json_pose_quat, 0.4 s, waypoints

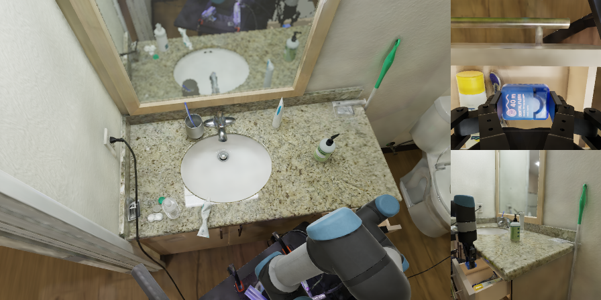R 454 73 -37, 1 3 -100, -85 53 1, 47. Camera -154 208 1213, 29 35 -89, 77 -64 0
{"arm": {"position": [0.454, 0.073, -0.037], "rotation": [0.015, -0.484, 0.875, 0.011], "gripper": 0.047}}

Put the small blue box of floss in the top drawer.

{"arm": {"position": [0.455, 0.074, -0.064], "rotation": [0.014, -0.483, 0.875, 0.012], "gripper": 0.008}}
